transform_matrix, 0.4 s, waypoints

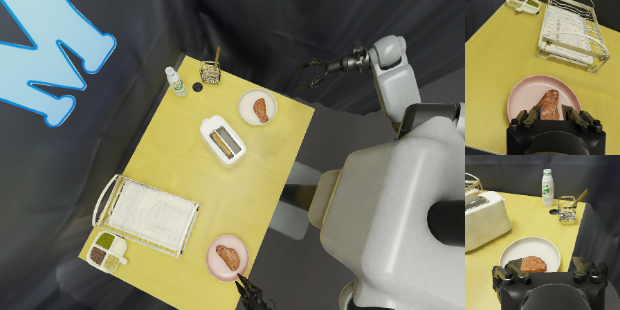R 292 -446 210, 75 33 -58, 38 -93 -3, 89. L 180 437 143, 70 -11 -71, 16 -94 31, 37. Camera 364 87 953, 6 -14 -99, -91 -41 0
right matrix: 0.543 0.379 0.750 0.292 0.196 -0.925 0.325 -0.446 0.817 -0.029 -0.576 0.210; gripper: 0.089
left matrix: 0.697 0.163 0.698 0.180 0.331 -0.937 -0.112 0.437 0.636 0.309 -0.707 0.143; gripper: 0.037

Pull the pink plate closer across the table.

left matrix: 0.855 0.231 0.463 0.202 0.289 -0.956 -0.057 0.522 0.430 0.182 -0.884 0.071; gripper: 0.036
